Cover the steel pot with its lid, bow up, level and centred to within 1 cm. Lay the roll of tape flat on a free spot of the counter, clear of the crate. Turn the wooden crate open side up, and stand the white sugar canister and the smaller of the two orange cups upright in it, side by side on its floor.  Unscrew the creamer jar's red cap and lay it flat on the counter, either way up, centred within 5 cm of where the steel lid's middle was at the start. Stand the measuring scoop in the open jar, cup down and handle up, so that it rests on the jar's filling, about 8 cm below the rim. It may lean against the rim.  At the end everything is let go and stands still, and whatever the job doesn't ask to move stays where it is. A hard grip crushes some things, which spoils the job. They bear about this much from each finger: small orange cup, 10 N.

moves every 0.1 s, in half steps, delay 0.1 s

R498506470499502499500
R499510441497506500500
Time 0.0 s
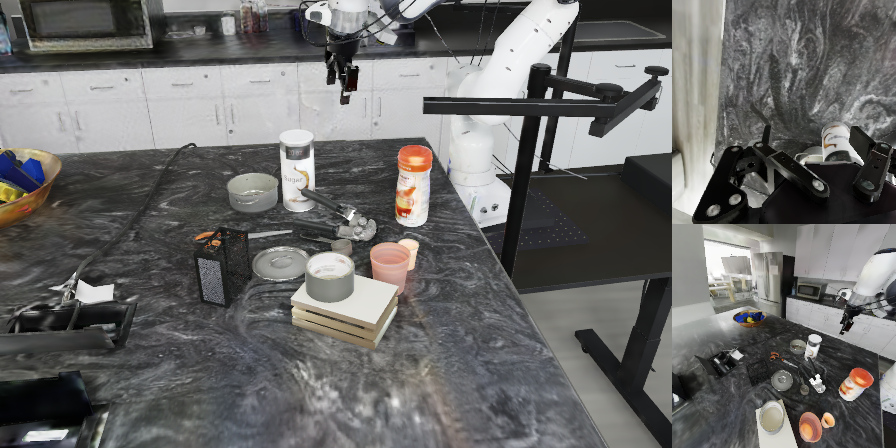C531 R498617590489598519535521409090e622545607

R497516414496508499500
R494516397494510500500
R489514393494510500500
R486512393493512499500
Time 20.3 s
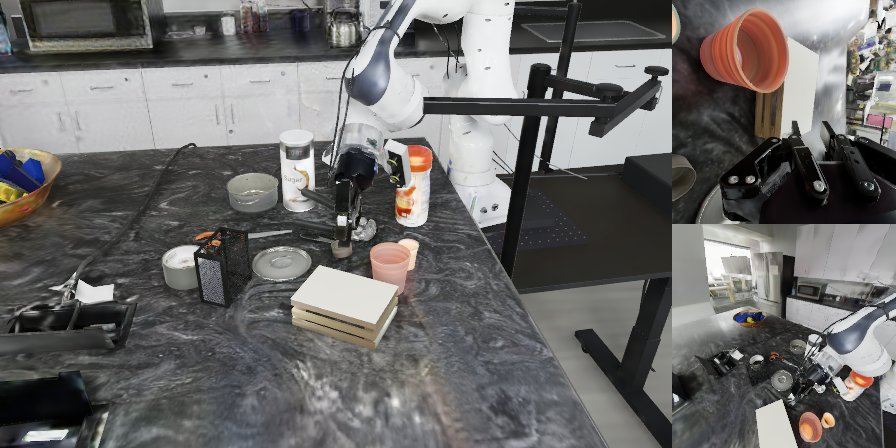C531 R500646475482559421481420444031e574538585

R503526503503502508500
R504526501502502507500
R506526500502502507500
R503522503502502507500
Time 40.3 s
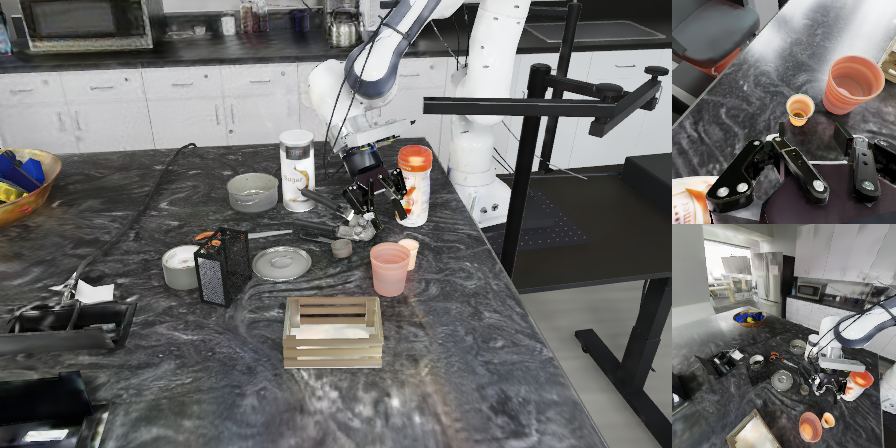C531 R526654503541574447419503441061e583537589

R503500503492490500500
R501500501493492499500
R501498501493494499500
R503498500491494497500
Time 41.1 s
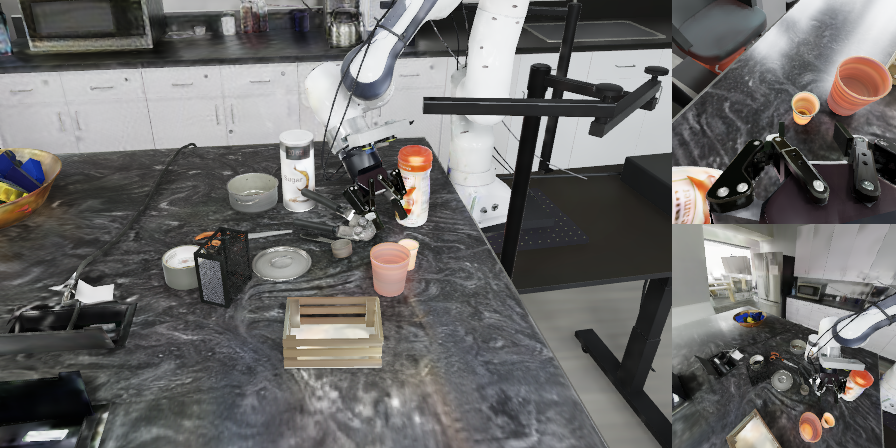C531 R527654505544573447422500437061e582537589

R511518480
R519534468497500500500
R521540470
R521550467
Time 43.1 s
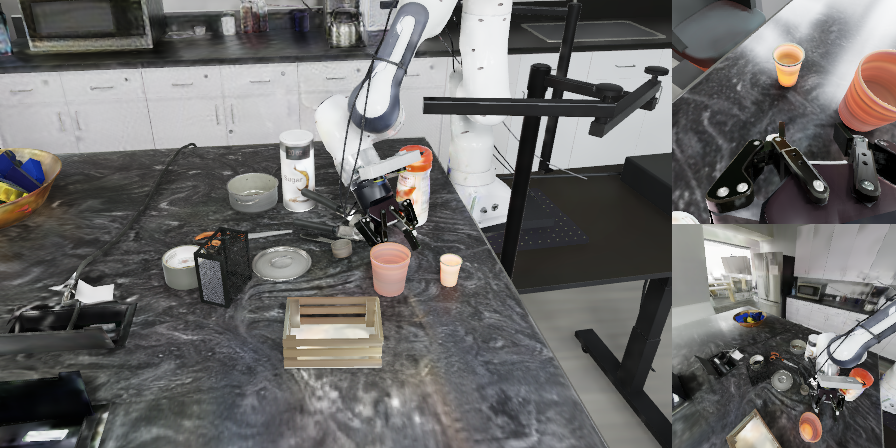C531 R533667496545571445423500437061e569539586

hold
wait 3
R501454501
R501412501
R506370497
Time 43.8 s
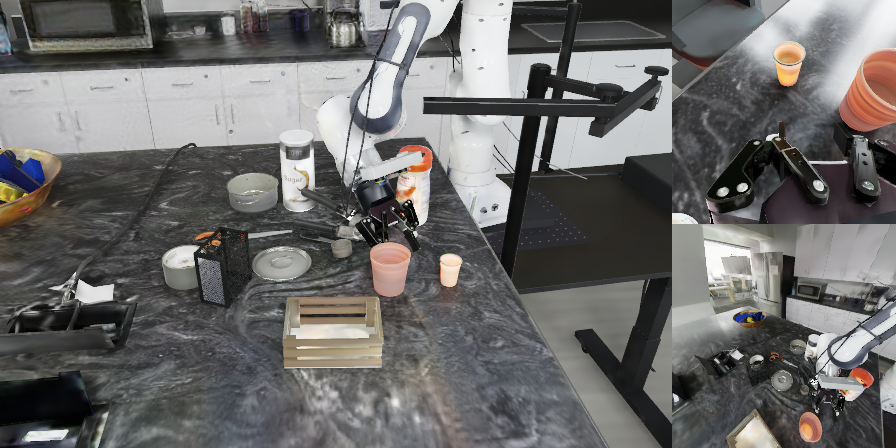C531 R533667496544571445423499437061e572538587

R507342496503504500500
R529350481509514503500
R553368465516524504500
R574416452517534502500
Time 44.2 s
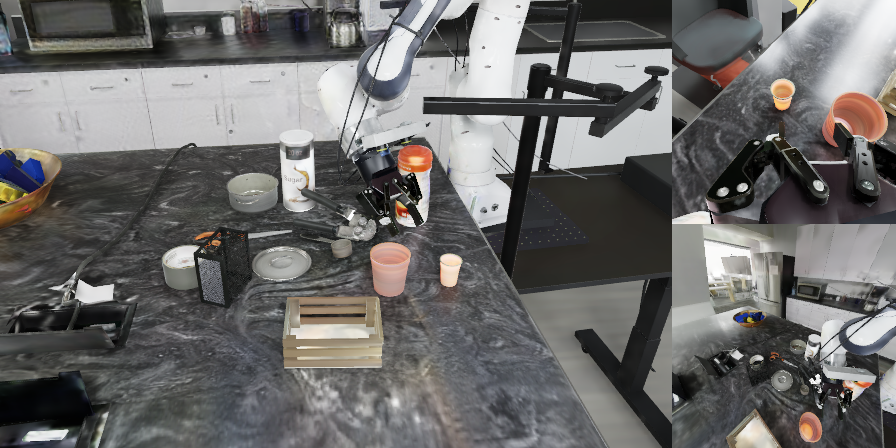C531 R534648492542571444421498439061e587537589

R587456447518540504500
R569488466516534504500
R553520485514538505500
R538534495511540503500
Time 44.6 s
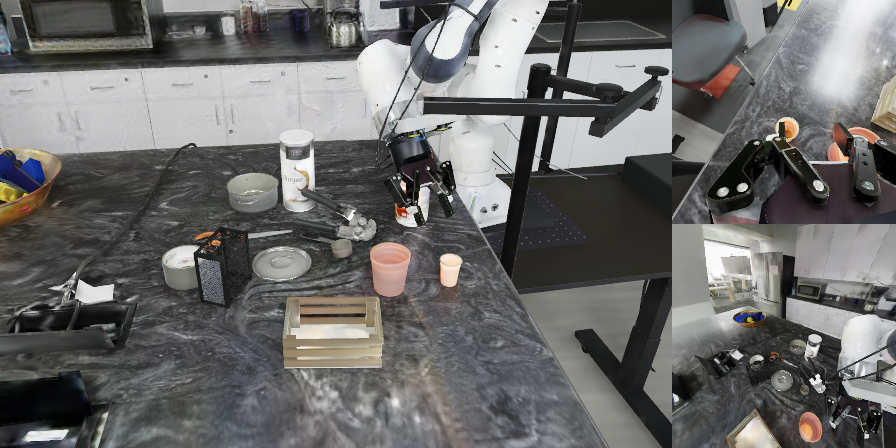C531 R546641483532575443412500452061e605539591

R525536499510536501500
R520536505507530501500
R513532507506526500500
R509528508504522501500
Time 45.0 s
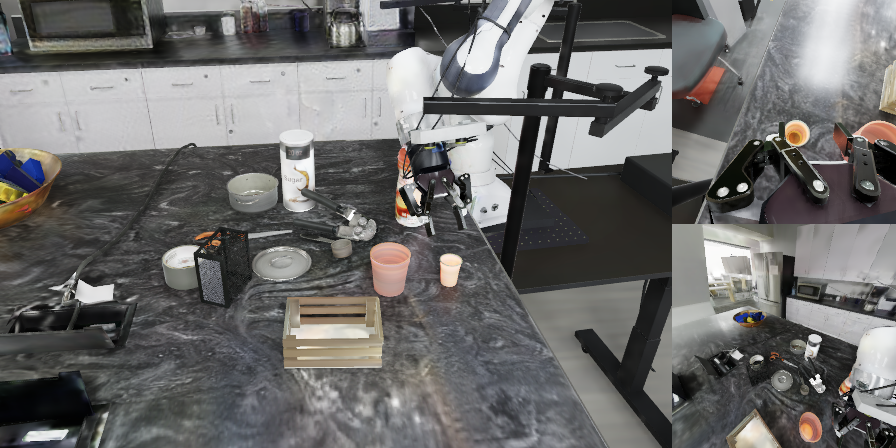C531 R550647482521578441406500466061e611541592

R507522507504518501500
R509518505503516500500
R509514503503514500500
R510512501503514500500
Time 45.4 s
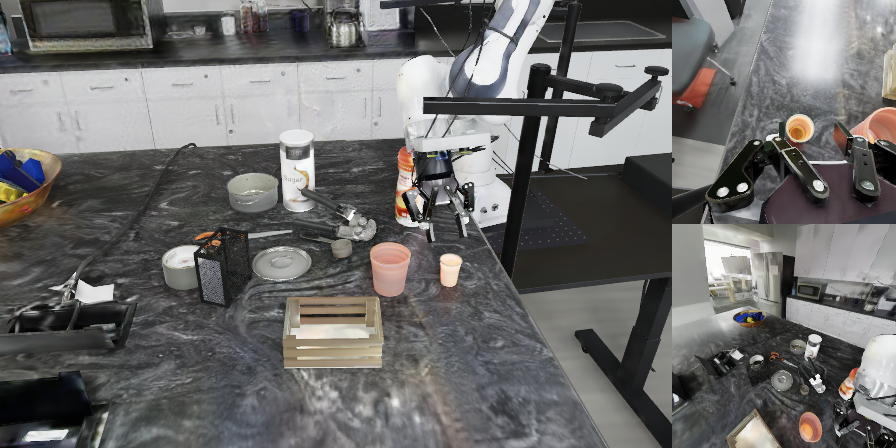C531 R551651483516579440404499474061e613541592

R510512501503512500500
R510510501501512499500
R508504500501508499500
R507500498503506497500
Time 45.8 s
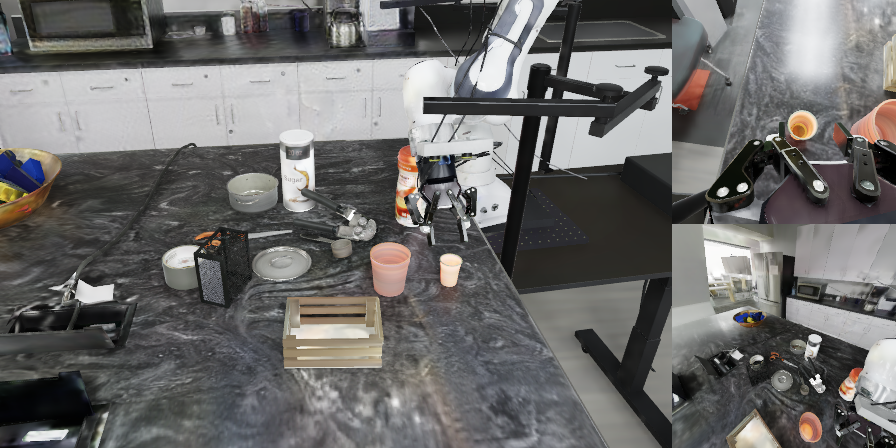C531 R551654484512579440402499478061e614541592

R507496496
R506494494
R506494494
R506494494
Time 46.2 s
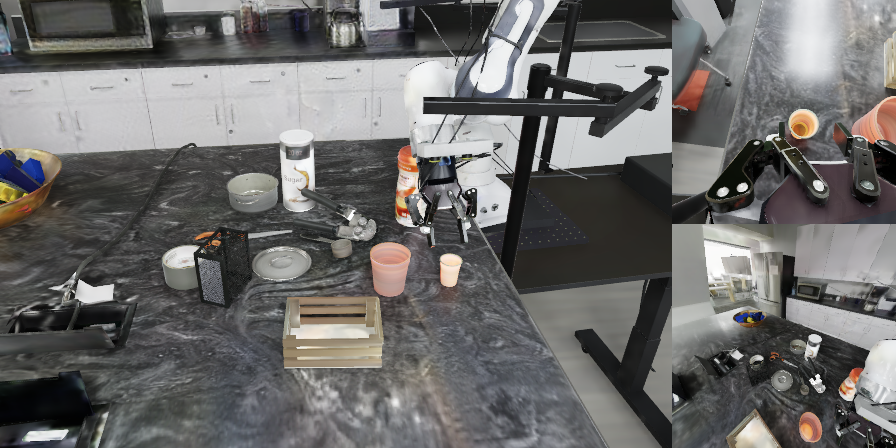C531 R552654485512579440402499479061e614541593

R506494494
R503494494
R501494496
R500496497
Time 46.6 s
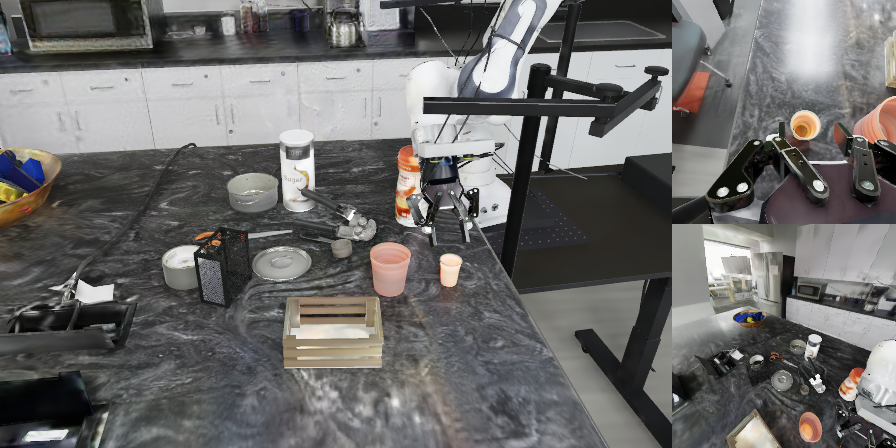C531 R552654484512580441402500481061e615542593

hold
hold
hold
hold
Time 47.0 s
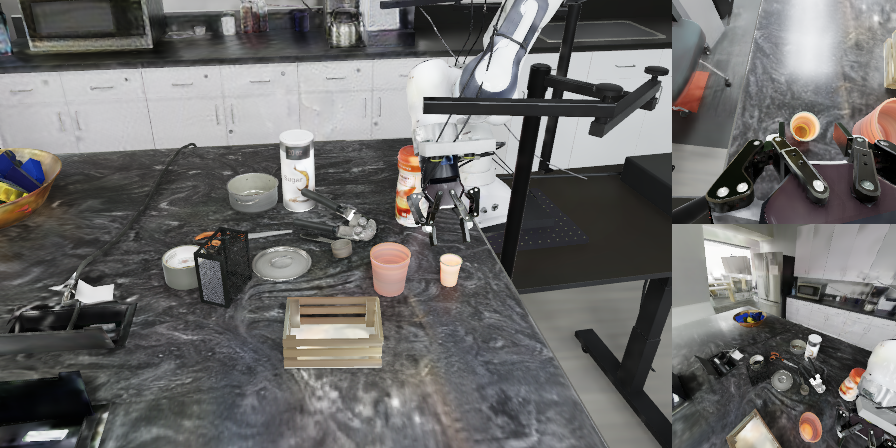C531 R552653484512580441402500480061e615542593

R500524497499502499500
R500542497499504499500
R500556497
R500560497499504499500
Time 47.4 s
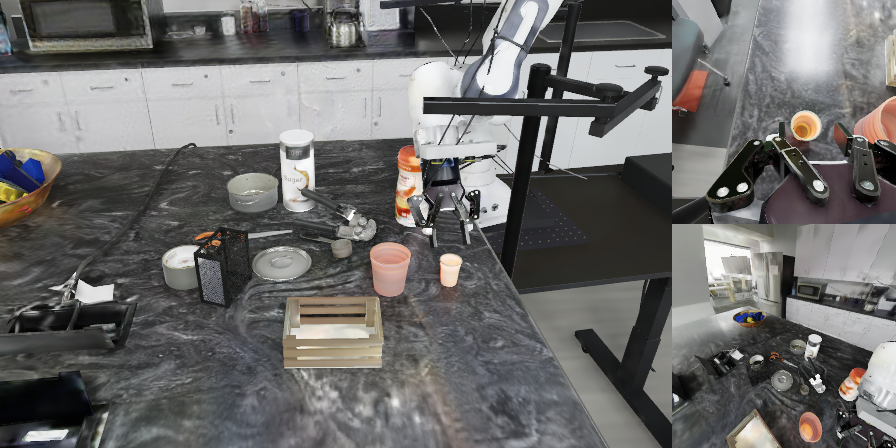C531 R553655484511580441402500482061e613541592

R496554496
R494546494496504499500
R494536492
R494524492
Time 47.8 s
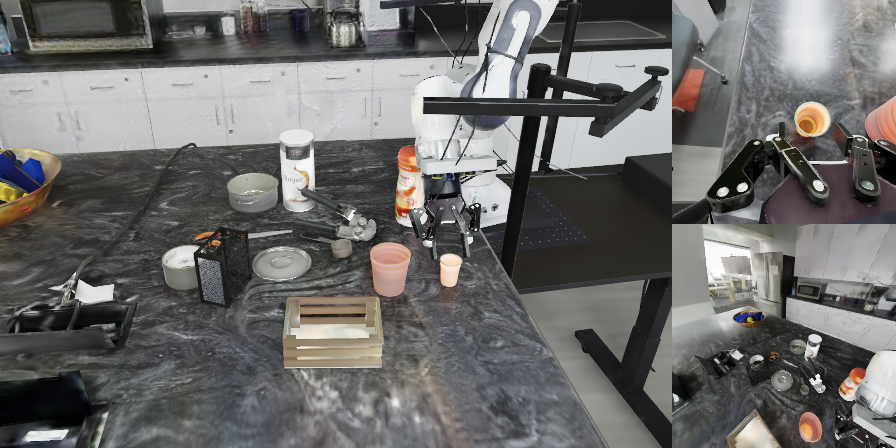C531 R553663484509581442401500484061e607540589

R494520492
R494518492
R494522492
R496524493496502502500
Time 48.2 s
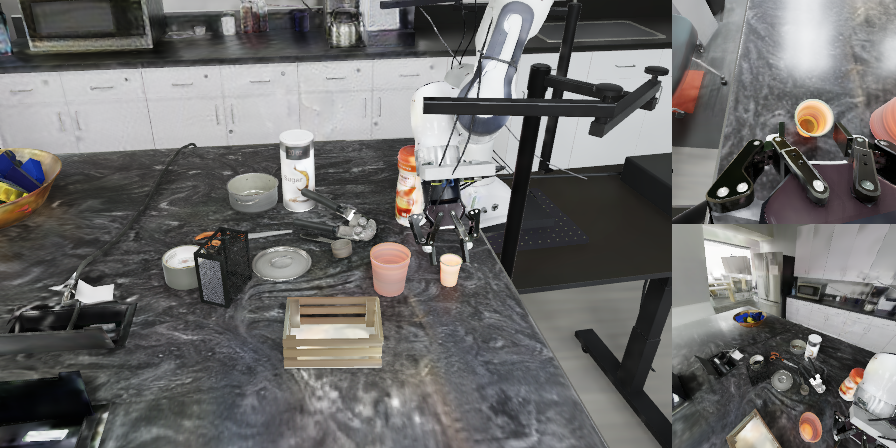C531 R553665484509581442401501485061e603539587

R496520493
R494514494
R494508494
R494506494
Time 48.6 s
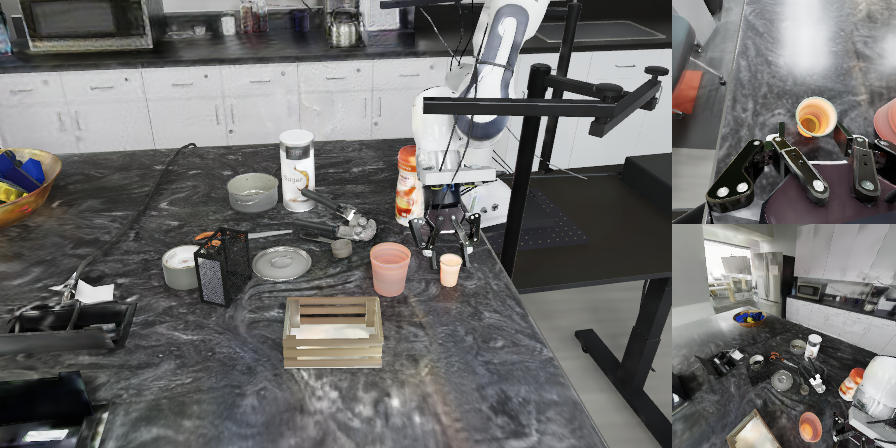C531 R553667484509581442401500486061e600538586

R494504497
R494504497
R496504499
R497504497
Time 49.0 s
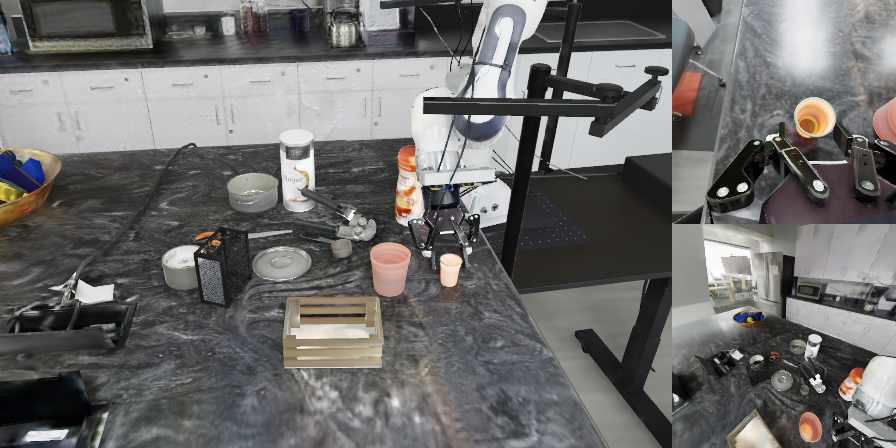C531 R553668483508580441401500486061e598538585

hold
hold
hold
hold
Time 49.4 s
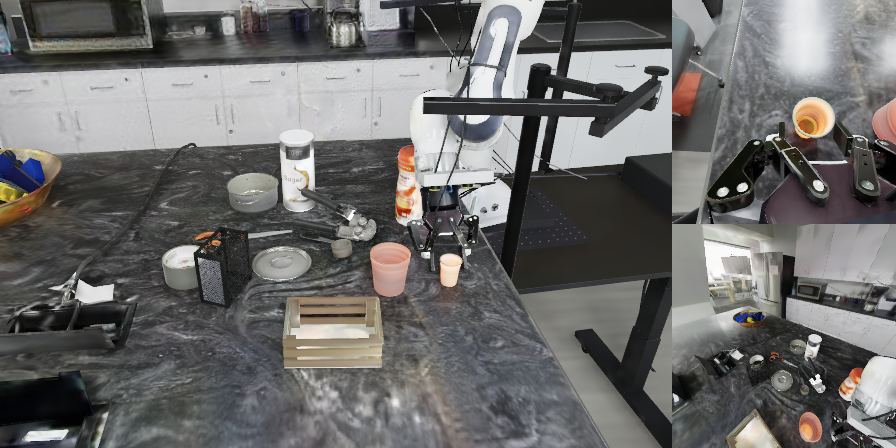C531 R552668483509580440401500486061e597538585

hold
hold
R500500503500500500480
R499500501500500500480
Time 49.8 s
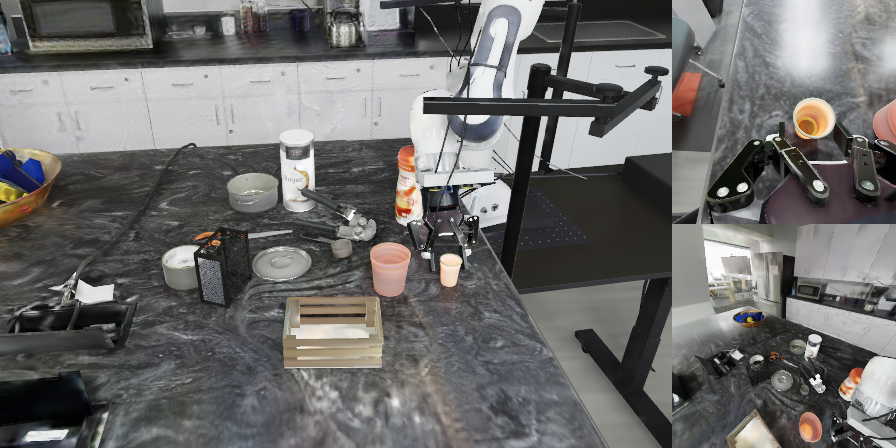C531 R553668483509580440401500486060e597538585

R499500501500500500482
R499500501500500500492
hold
hold
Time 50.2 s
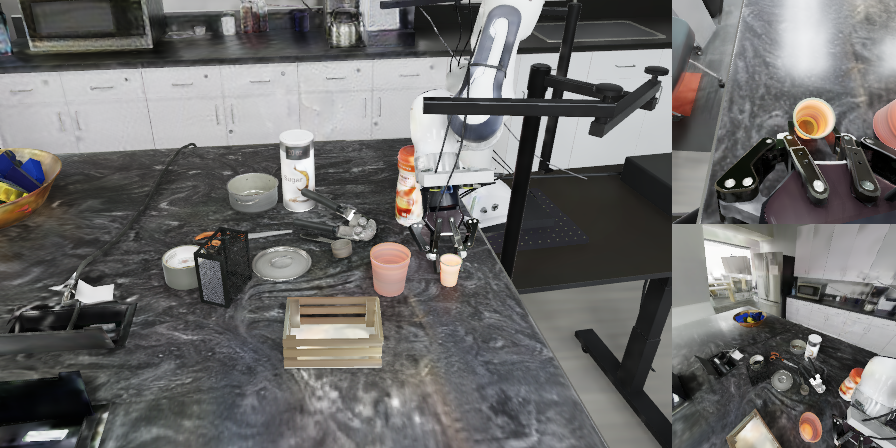C531 R552668483509580440401500486041e597538585

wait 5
R501492499496500499500
R501486496493500499500
R501480493489500497500
R504474490486498497500
R505450480486496497500
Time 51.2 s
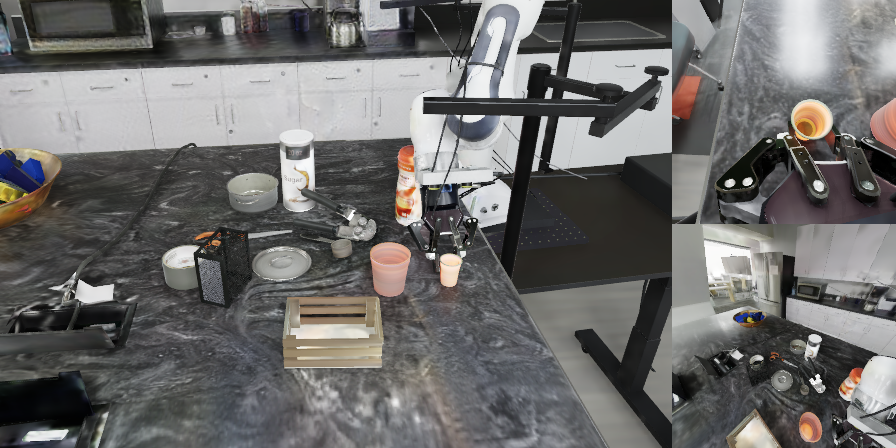C531 R552667482508578438401500486041e597538585

R506426470486496497500
R493398452487488499500
R485378438491482497500
R463380423496472496500
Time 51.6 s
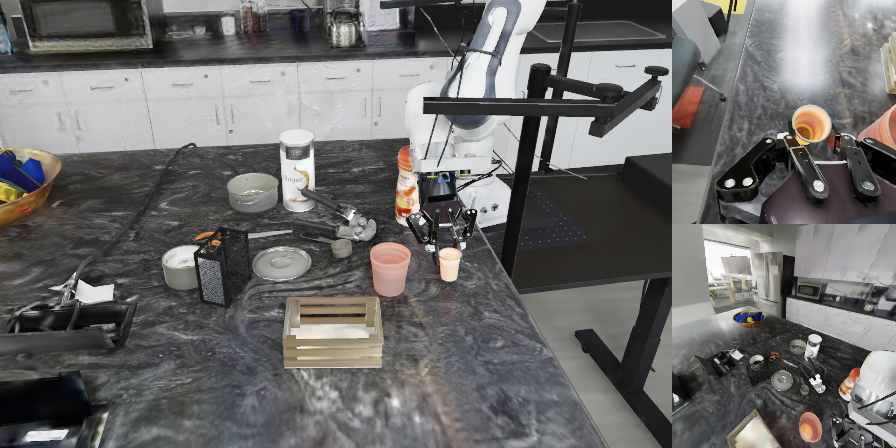C531 R551658477511573432402499482041e601539587

R446392415498466496500
R433428419501462493500
R426460424501462490500
R428484428501464487500
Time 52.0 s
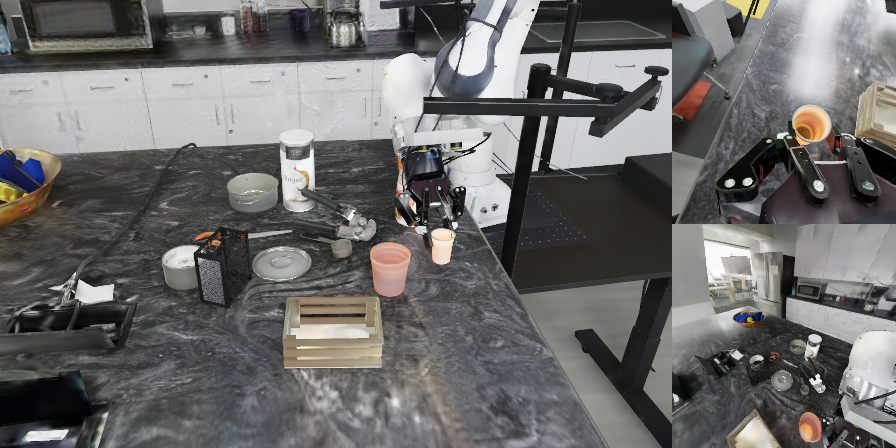C531 R543642466520573434406494466041e596538586

R428500428503462486500
R431506425501462484500
R438508426501464484500
R438512426501462484500
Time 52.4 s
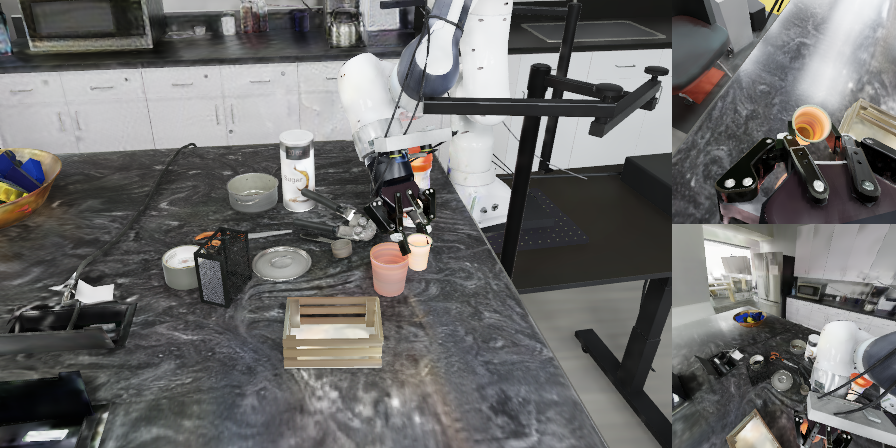C531 R531640458532574440415494448041e571539583

R436516428503460486500
R445520433503464489500
R446524432504464490500
R449530437505464491500
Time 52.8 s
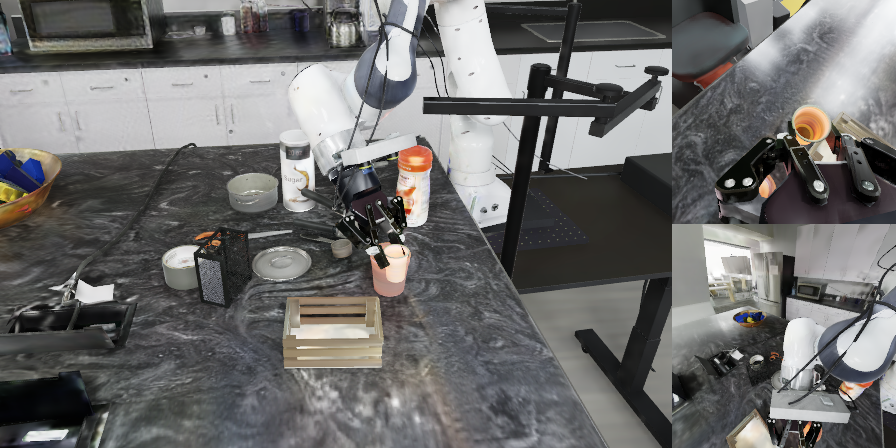C531 R521640449544572446426495433041e548548579

R453530442508466494500
R465528455510478493500
R472530462511480494500
R477528469510482496500
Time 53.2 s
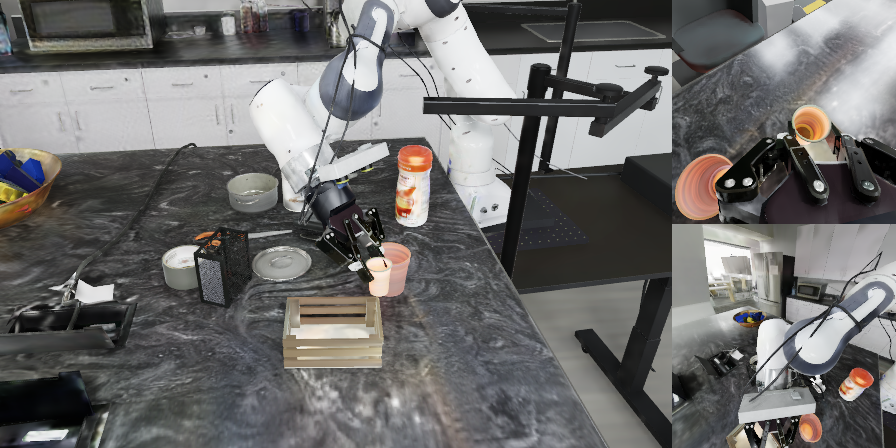C531 R514641442553570453438495422041e535559573

R478528474511482497500
R480528478511486497500
R483530481511488500500
R485530483511488500500
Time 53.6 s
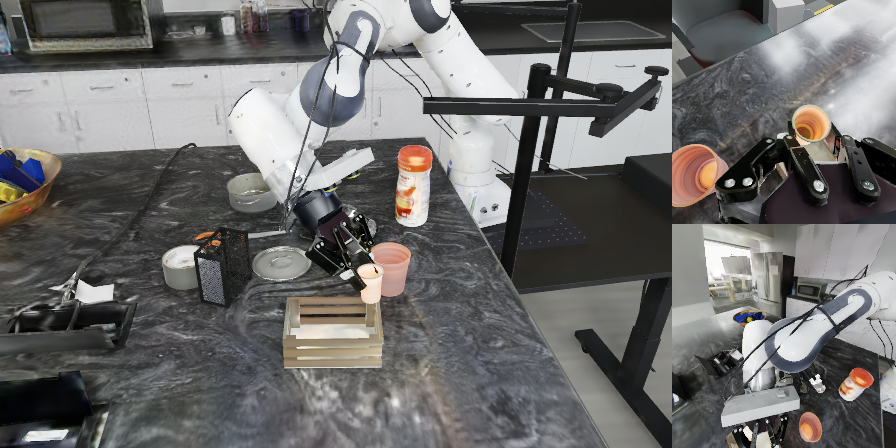C531 R511642438558570457444495417041e531567568

R488530486511488500500
R487530488511488500500
R488532489513490501500
R493532493513492501500
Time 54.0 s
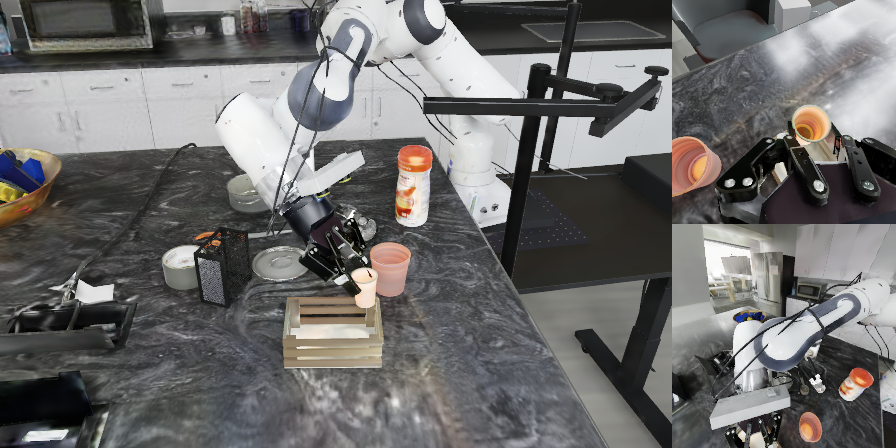C531 R508642436560569460448496415041e528572564

R497530497513494501500
R501530501513496501500
R502528504511498503500
R503528506511498503500
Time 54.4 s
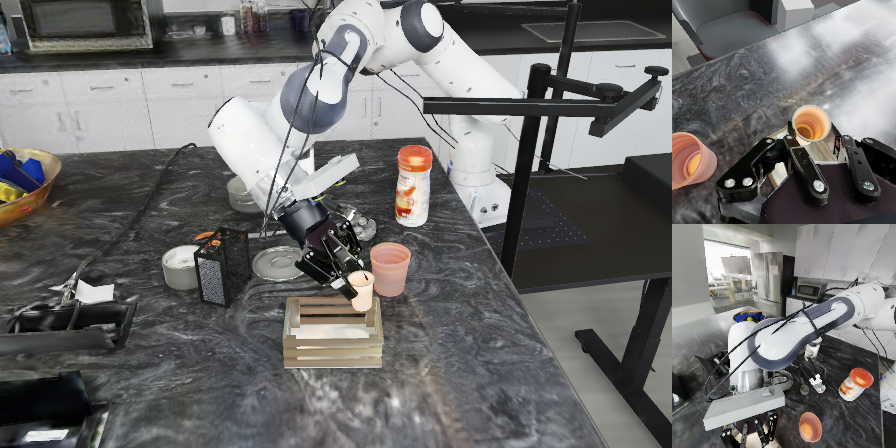C531 R507642434561569461450496414041e527575562

R504528507513498504500
R504524504511500503500
R504516501508500500500
R503508500
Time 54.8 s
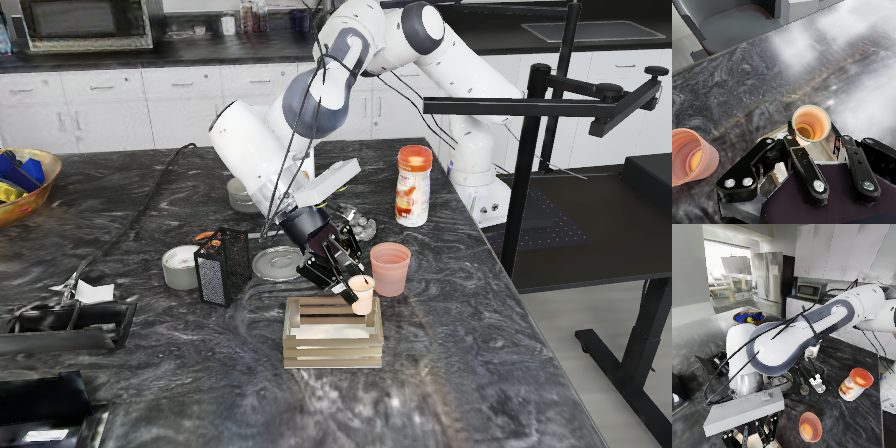C531 R508645435561571465451498413041e528576561

hold
hold
hold
hold
